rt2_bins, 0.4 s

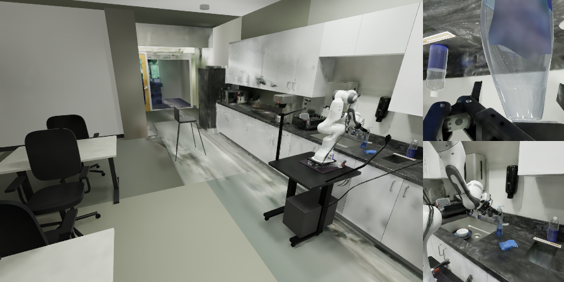R 572 -51 182, 71 -46 -53, 55 84 0, 87. Camera -1986 -1243 895, 42 84 -35, 90 -45 0

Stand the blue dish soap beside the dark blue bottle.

0 128 128 128 128 128 128 176
